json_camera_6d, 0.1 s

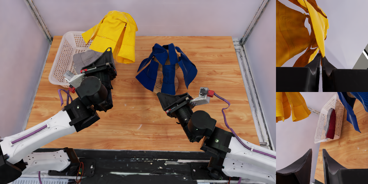R 90 12 771, -38 -79 48, 48 28 83, 19. L -102 -134 705, -18 -88 44, -17 -41 -89, 2. Camera 962, -2 -50 -87
{"right": {"position": [0.090, 0.012, 0.771], "rotation": [0.794, -0.544, -0.272, 0.478, 0.282, 0.832], "gripper": 0.019}, "left": {"position": [-0.102, -0.134, 0.705], "rotation": [-0.969, 0.233, 0.077, -0.170, -0.413, -0.895], "gripper": 0.002}}

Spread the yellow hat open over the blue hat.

{"right": {"position": [0.084, 0.009, 0.771], "rotation": [0.866, -0.479, -0.141, 0.338, 0.355, 0.872], "gripper": 0.020}, "left": {"position": [-0.102, -0.134, 0.705], "rotation": [-0.969, 0.234, 0.077, -0.171, -0.412, -0.895], "gripper": 0.000}}
